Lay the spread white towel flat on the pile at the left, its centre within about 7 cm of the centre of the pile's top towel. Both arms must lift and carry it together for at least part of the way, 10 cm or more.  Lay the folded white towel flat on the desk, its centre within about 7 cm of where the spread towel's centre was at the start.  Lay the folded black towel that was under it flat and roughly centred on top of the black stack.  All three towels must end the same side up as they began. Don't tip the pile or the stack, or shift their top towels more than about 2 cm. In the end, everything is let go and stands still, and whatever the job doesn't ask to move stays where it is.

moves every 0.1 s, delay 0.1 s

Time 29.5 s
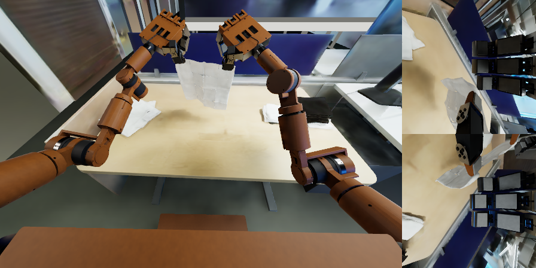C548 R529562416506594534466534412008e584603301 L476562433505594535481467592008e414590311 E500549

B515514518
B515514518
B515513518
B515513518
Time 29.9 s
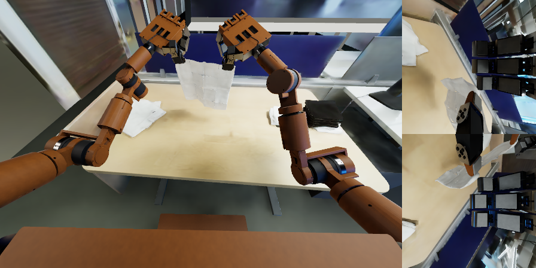C548 R529562416506594534466534412008e584603301 L476562433505594535481467592008e414590311 E500549

B515513517
B515514517
B515514517
B515514517
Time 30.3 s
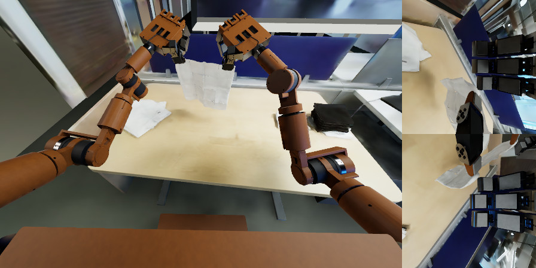C548 R529562416506594534466534412008e584603301 L476562433505594535481467592008e414590311 E500549

B515514518
B515514518
B515514518
B515514518
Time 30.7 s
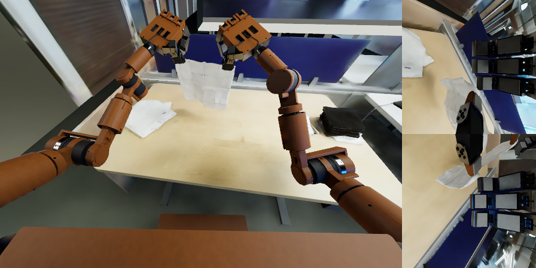C548 R529562416506594534466534412008e584603301 L476562433505594535481467592008e414590311 E500549

B515513518
B515513518
B515513517
B515513517
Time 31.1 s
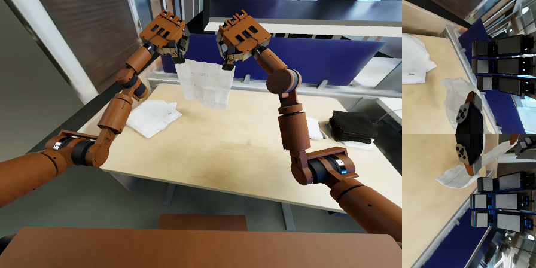C548 R529562416506594534466534412008e584603301 L476562433505594535481467592008e414590311 E500549

B516514517
B516514517
B516514518
B515514518
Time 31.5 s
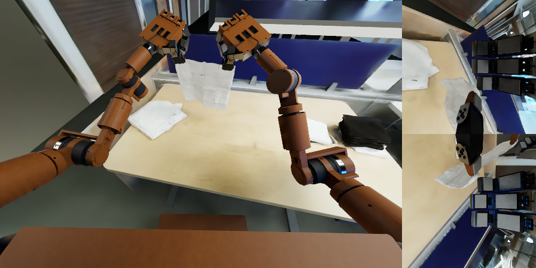C548 R529562416506594534466534412008e584603301 L476562433505594535481467592008e414590311 E500549

B515514518
B515513518
B515513517
B515513517
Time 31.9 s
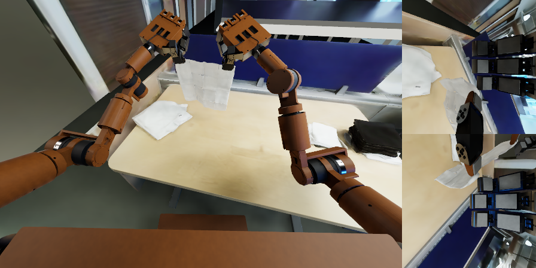C548 R529562416506594534466534412008e584603301 L476562433505594535481467592008e414590311 E500549

B515513517
B515514518
B515514518
B515514518
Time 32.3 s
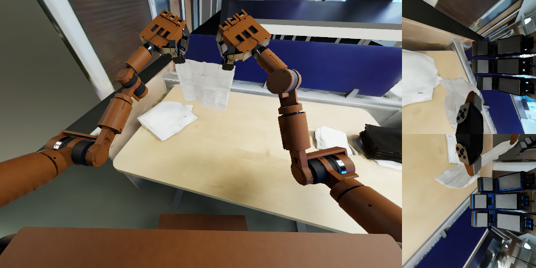C548 R529562416506594534466534412008e584603301 L476562433505594535481467592008e414590311 E500549

B515513518
B516513517
B516513517
B516513517
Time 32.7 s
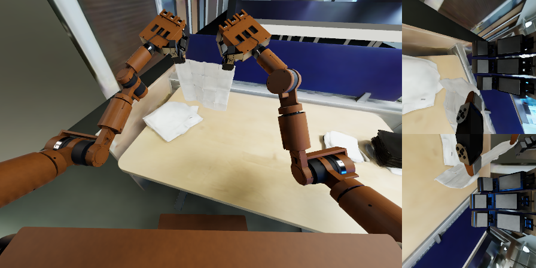C548 R529562416506594534466534412008e583603301 L476562433505594535481467592008e414590311 E500549

B515514517
B515514518
B515514518
B515513518
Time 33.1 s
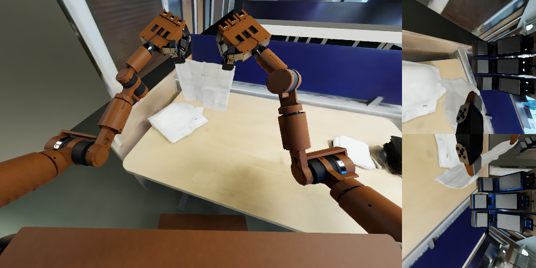C548 R529562416506594534466534412008e584603301 L476562433505594535481467592008e414590311 E500549

B515513518
B515513518
B515513517
B515513517
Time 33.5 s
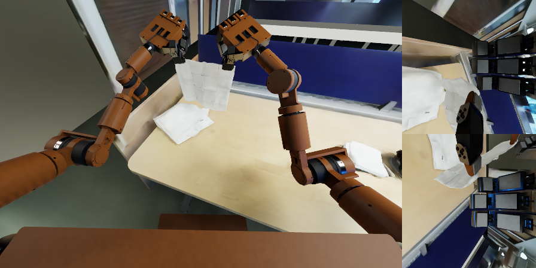C548 R529562416506594534466534412008e584603301 L476562433505594535481467592008e414590311 E500549

B516513517
B516513518
B516513518
B515514518
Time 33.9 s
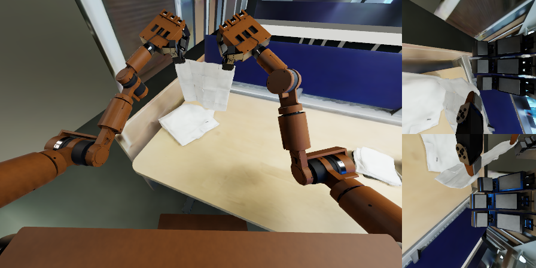C548 R529562416506594534466534412008e584603300 L476562433505594535481467592008e414590311 E500549

B511510513
B508507509
B505503505
hold
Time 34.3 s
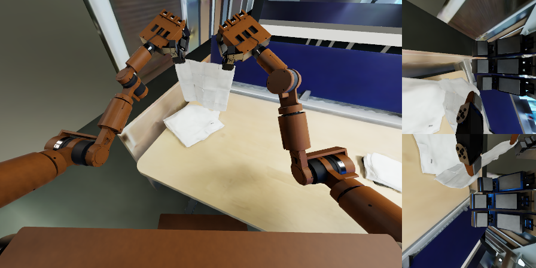C548 R529562416506594534466534412008e584603300 L476562433505594535481467592008e414590311 E500549

hold
hold
hold
hold
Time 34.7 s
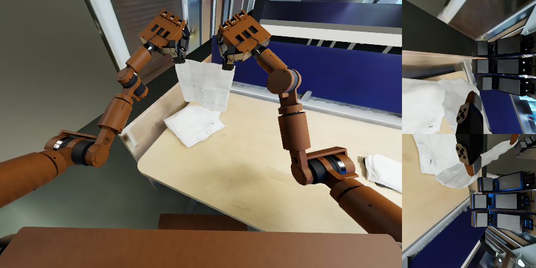C548 R529562416506594534466534412008e583602301 L476562433505594535481467592008e414589312 E500549

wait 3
R492502511 L492502510
R484504521 L484504520499501500500
R487520511 L488521510
R492536499 L493536498
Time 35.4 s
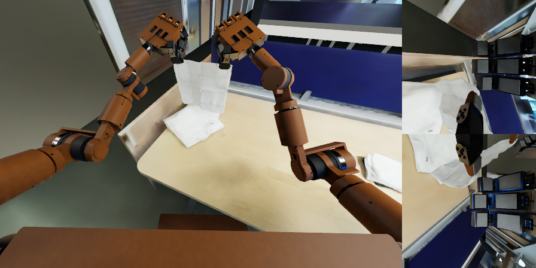C548 R525565421506594535466535413008e583602300 L472564438506594535481467593008e414590311 E500549

R492539484 L493539483
R492534473 L492533471
R492530467 L489530467
R489525464 L489527465
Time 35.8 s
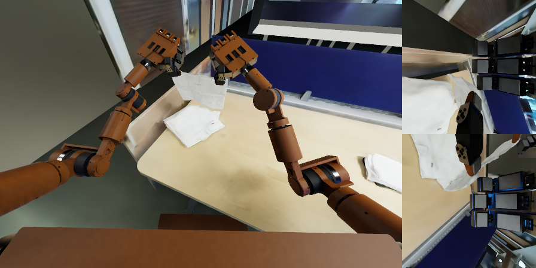C548 R521580411506594534466534412008e581613291 L469579427507594534482468593008e410604304 E500549

R489527464 L489530465
R490528465 L489529465
R491530466 L489531466e493533466
R490531467e503524465 L490533468e498530465
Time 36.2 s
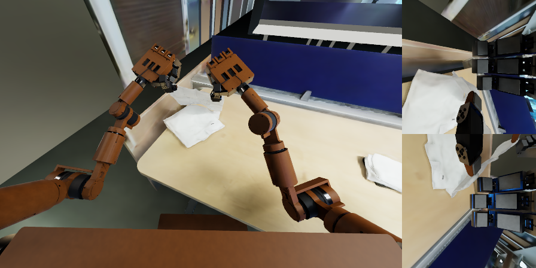C548 R517591396506594534466534412008e577624277 L464590412507594534482468593008e403619291 E500549

R491533469e506522466 L491534469
R492534471 L491535470
R493537473 L492537472
R493538475499500501500 L493538474498500500500
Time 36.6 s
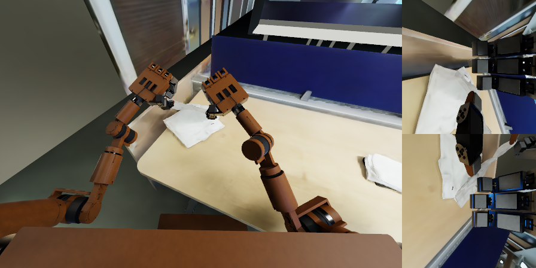C548 R512605384505594534466534412008e578632263 L460605400505594534482467593008e402630277 E500549

R494540478497500501500 L494540477497500500500
R495541480497500501500 L495542480497500500500
R495542483497500500500 L496543482496501500500
R496543485496500500500 L496543484496501500500
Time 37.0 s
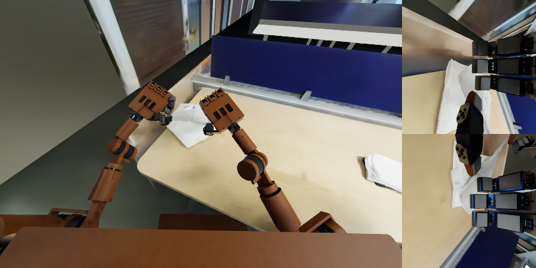C548 R510622375504595531465530411008e581637252 L457622392505595530482471594008e403635265 E500549

R497544488495500501500 L497543488496500500500
R498545491495500501500 L498544490495500500500
R498536493496500500500 L499535492495500501500
R499525495497500500500 L499525494497500501500
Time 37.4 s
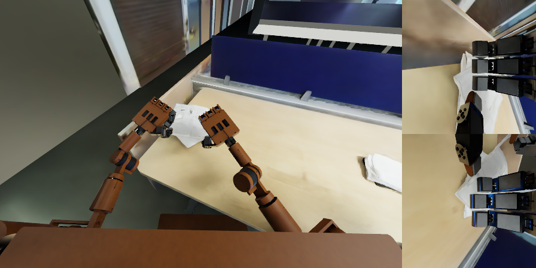C548 R508640371504597524465524409008e584639247 L455640387504597523482478596008e405637259 E500549

R500512498 L499513497
R500503499 L500503499
hold
hold
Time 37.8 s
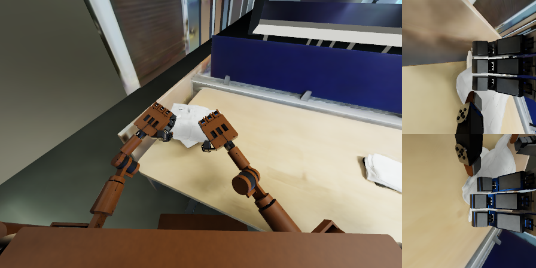C548 R508643370503597523465523409008e585639246 L455643387503597523483478596008e405637258 E500549

hold
R500500500500500500516 L500500500500500500516
R500500501500500500516 L501499500500500500516
R500496500500500500518 L500496500500500500518
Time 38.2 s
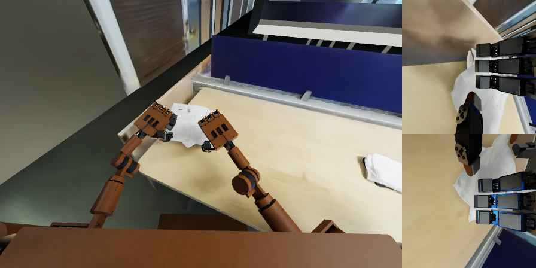C548 R508643370503597523465523409024e585639246 L455643387503597523483478596025e405637258 E500549

R500493500500500500516 L500493500500500500515
R500486500500500500513 L500485501500500500513
R500479500500500500510 L500479501500500500510
R513465496500500500506 L499467501500500500506
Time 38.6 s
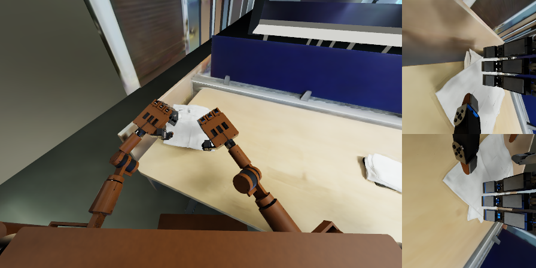C548 R508637370504597523465523409049e583639246 L456637387505597522482479596049e402637259 E500549

R528453492500500500506 L499457500500500500506
R537453490500500500505 L495457498501500501505
R540458488500500500506 L492459495501499502506
R548470487499504500500 L490473494499498501500
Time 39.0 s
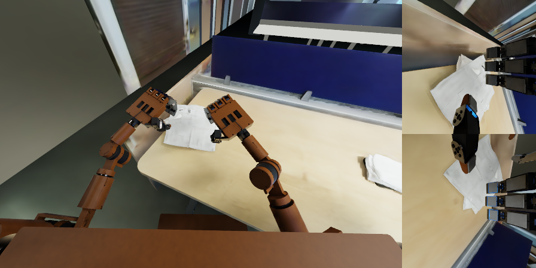C548 R522617366503597523466522409059e582639243 L454619385505598521482480596059e391635263 E500549

R555480487497508501500 L489485494498497501500
R558489486497509501500 L489491493497497501500
R559496485497508501500 L489492493498497502500e470492501
R559496485497508501500e508501481 L487493492498497502500e473492500
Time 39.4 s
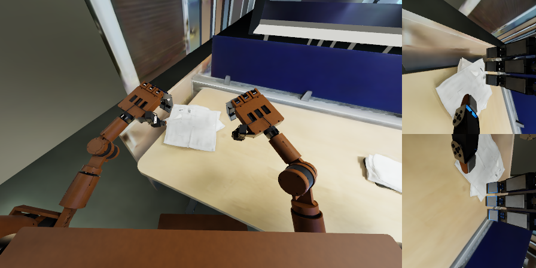C548 R546611359503598519455518413059e587639237 L450613382505598517479484596059e378632264 E500549

R560496486497509501500e506501483 L486494490498497502500
R558496485497509502500 L485495490498496502500
R559497485497508501500 L485495490498496502500
R564497489500508498500 L487493489497497501500
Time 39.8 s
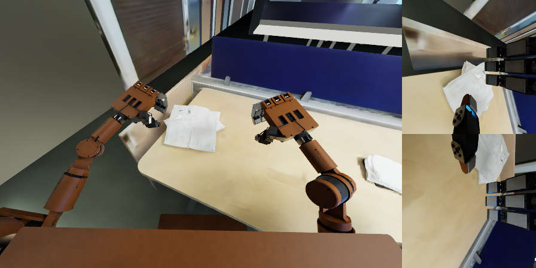C548 R571613352500599513443511418059e600640228 L444615377502599514474487596059e371631262 E500549

R537496492499505497500 L493495494
R534495489496505500500 L493495494498498500500
R550493486496507502500 L490493489497498499500
R560492484497509501500 L487493488497498500500
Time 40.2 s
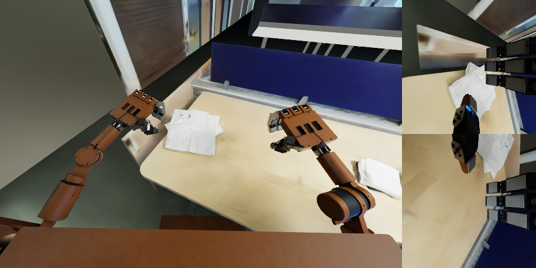C548 R591621348502599511436510424059e617636214 L440622374501599510472491595059e368632255 E500549

R560492483496509501500 L487492488496497500500
R559493484496509501500 L487492489497497500500e501478481
R558493485496509501500 L486493489497497501500
R559494485496508501500 L489493487496497499500
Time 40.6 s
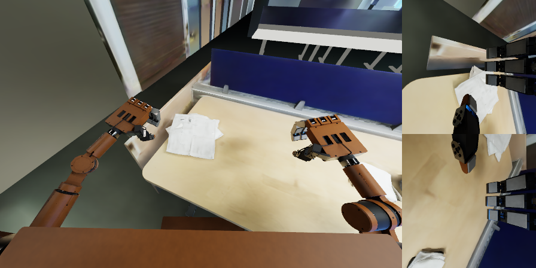C548 R616627340501600505426505433059e625630202 L435628369502600504468497595059e368634248 E500549

R559495485497508501500 L485495490497497501500
R558494484497509501500 L487495489497497501500
R545496488497507501500 L490495491498498501500
R533497491498505501500 L493497493498499500500
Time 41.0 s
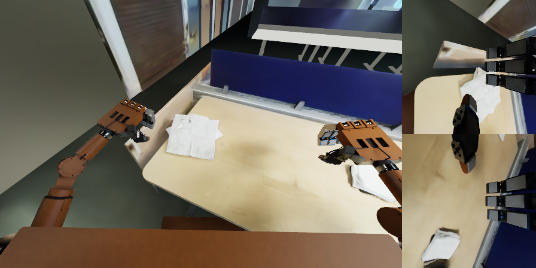C548 R640625334501600501418501442059e631624196 L429626365501600501464500593059e372636244 E500549

R516497496 L496498497e507501497
R503500499 Le506501498
hold
hold
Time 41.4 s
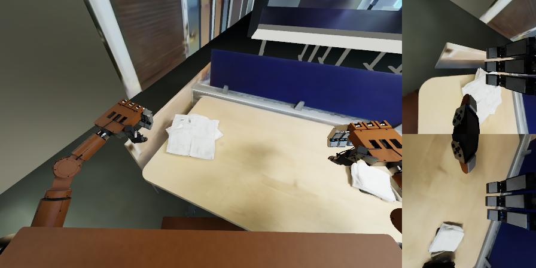C548 R644625333500600500417500444059e632623194 L428626364500600499464501593059e374637243 E500549

hold
B498496500
B497491500
B495487500
B494483500
B494482500
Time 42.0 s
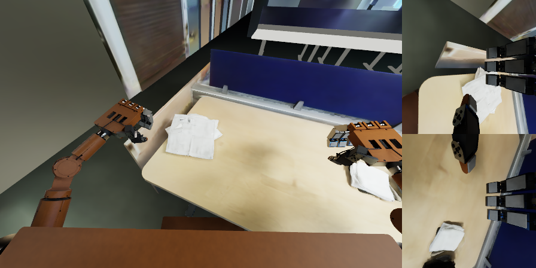C548 R644625333500600500417500444059e632623195 L428626364500600499464501593059e374637243 E500549

B494481500
B494481500
B494481500
B494481500
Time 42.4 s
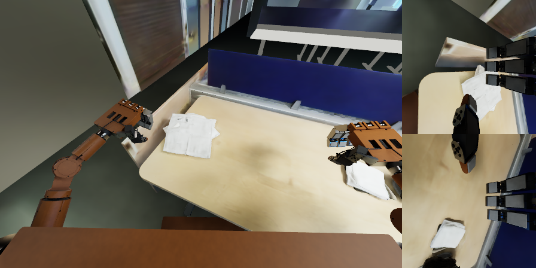C548 R644625333500600500417500444059e632623195 L428626364500600499464501593059e374637243 E500549

B494481500
B494481500
B494481500
B494481500
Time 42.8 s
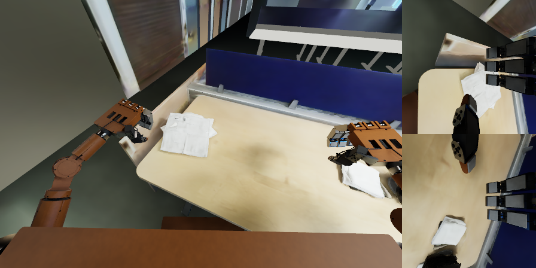C548 R644625333500600500417500444059e632623195 L428626364500600499464501593059e374637243 E500549

B494481500
B494481500
B494481500
B494481500
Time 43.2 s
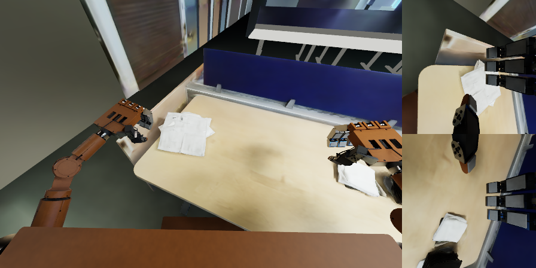C548 R644625333500600500417500444059e632623195 L428626364500600499464501593059e374637243 E500549

B494481500
B494481501
B494481500
B494481500
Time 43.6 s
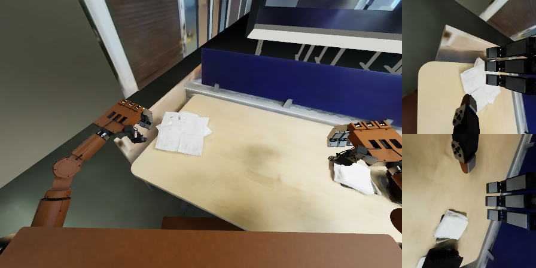C548 R644625333500600500417500444059e632623195 L428626364500600499464501593059e374637243 E500549

B494481500
B494481500
B494481500
B494481500
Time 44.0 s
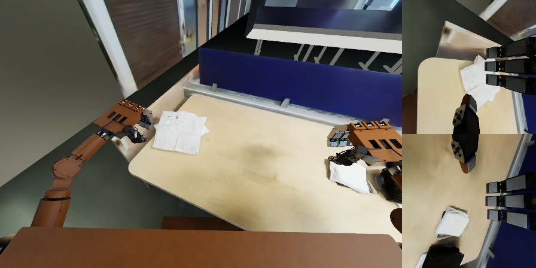C548 R644625333500600500417500444059e632623195 L428626364500600499464501593059e374637243 E500549

B494481500
B495481500
B495481500
B495481500
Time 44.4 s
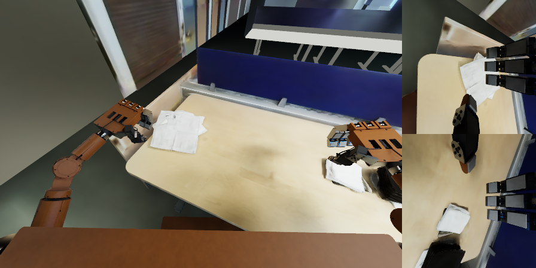C548 R644625333500600500417500444059e632623195 L428626364500600499464501593059e374637243 E500549

B494482500
B494482500
B494481500
B494481500
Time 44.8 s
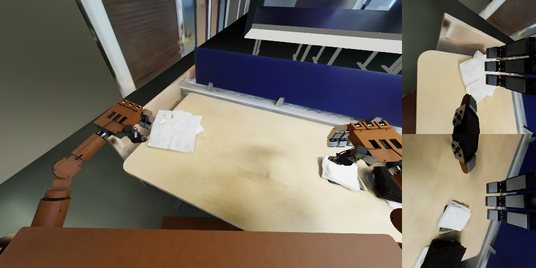C548 R644625333500600500417500444059e632623195 L428626364500600499464501593059e374637243 E500549

B494481500
B494481500
B494481500
B494481500
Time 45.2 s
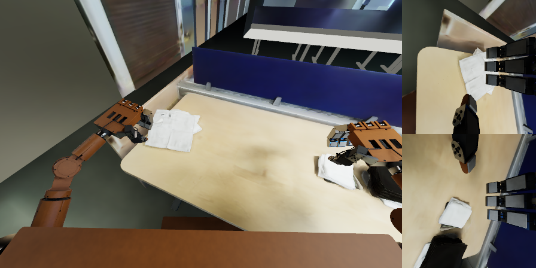C548 R644625333500600500417500444059e632623195 L428626364500600499464501593059e374637243 E500549

B494481500
B494481500
B494481500
B494481500
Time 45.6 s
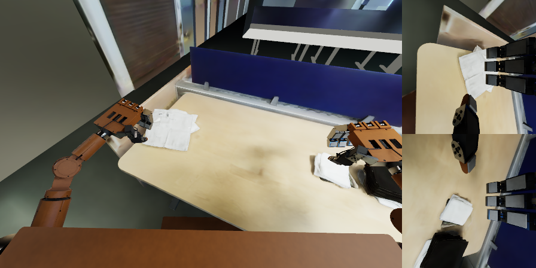C548 R644625333500600500417500444059e632623195 L428626364500600499464501593059e374637243 E500549

B494481500
B494481500
B494481500
B494481500
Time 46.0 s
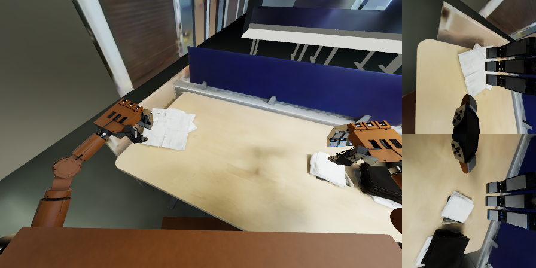C548 R644625333500600500417500444059e632623195 L428626364500600499464501593059e374637243 E500549

B494481500
B494481500
B495481500
B495481500
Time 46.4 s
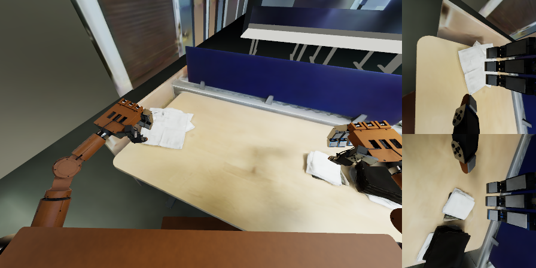C548 R644625333500600500417500444059e632623195 L428626364500600499464501593059e374637243 E500549

B495481500
B494481500
B494481500
B494481500
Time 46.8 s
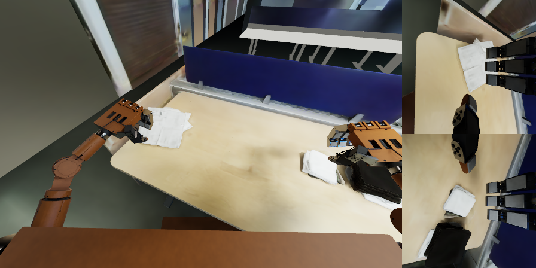C548 R644625333500600500417500444059e632623195 L428626364500600499464501593059e374637243 E500549

B494481500
B494481500
B494481500
B494481500
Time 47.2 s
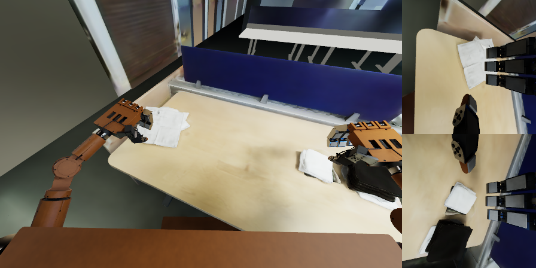C548 R644625333500600500417500444059e632623195 L428626364500600499464501593059e374637243 E500549

B494481500
B494481500
B494481500
B494482500
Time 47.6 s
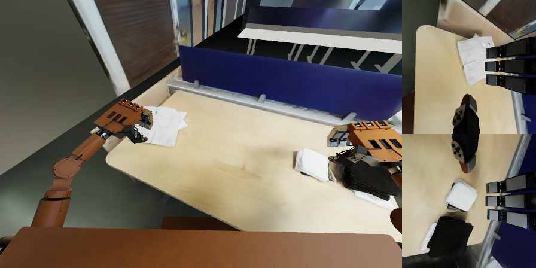C548 R644625333500600500417500444059e632623195 L428626364500600499464501593059e374637243 E500549

B496486501
B498491500
B499495500
hold
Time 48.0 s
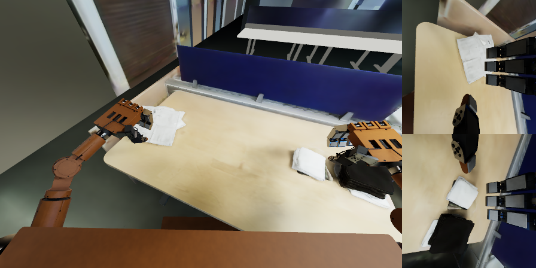C548 R644625333500600500417500444059e632623195 L428626364500600499464501593059e374637243 E500549

hold
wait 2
R503512506500501500500
R506526512500503500500
R509542519500505500500
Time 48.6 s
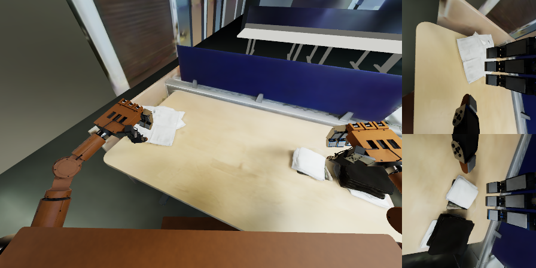C548 R645631335500600500416500445059e630625197 L428626364500600499464501593059e374637243 E500549

R510552525500506500500
R510555526500506501500e479519524
R511554526500507501500e484515525
R504548520501505503500
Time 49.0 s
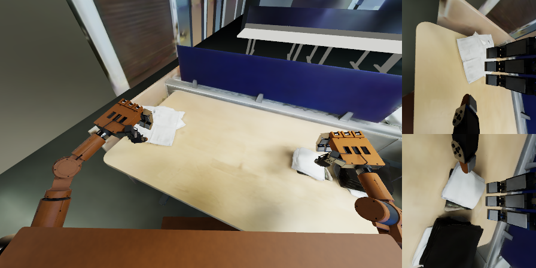C548 R651654346500600500411500454059e625631205 L428626364500600499464501593059e374637243 E500549

R505544513500503500500
R503534506
R501524502
R493516503
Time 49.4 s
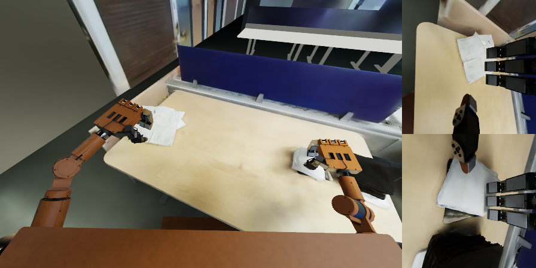C548 R652669349499600501410499456059e625633209 L428626364500600499464501593059e374637243 E500549

R486511504
R477506505
R470503507
R464503508
